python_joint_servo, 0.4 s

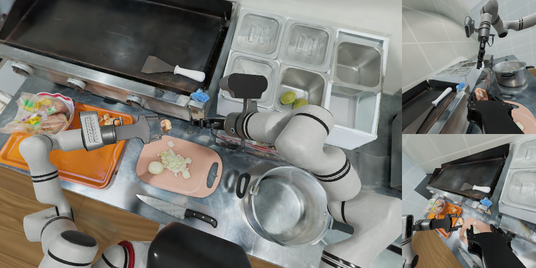R joints 92 82 -100 -73 -95 -88 223, 394 89 330, 24 57 -79, 50 -77 -40, 57. L joints -4 -93 52 94 72 89 -100, 363 217 272, 55 -80 -26, -82 -45 -36, 40. Camera 146 20 901, 34 11 -93, 31 -95 0
right.servo_j([1.597, 1.430, -1.743, -1.273, -1.665, -1.542, 3.884])
right.gripper.move(0.057)
left.servo_j([-0.075, -1.619, 0.914, 1.644, 1.253, 1.553, -1.740])
left.gripper.move(0.040)

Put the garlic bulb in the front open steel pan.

right.servo_j([1.596, 1.448, -1.734, -1.272, -1.655, -1.527, 3.874])
right.gripper.move(0.058)
left.servo_j([-0.140, -1.633, 0.938, 1.621, 1.250, 1.550, -1.699])
left.gripper.move(0.034)
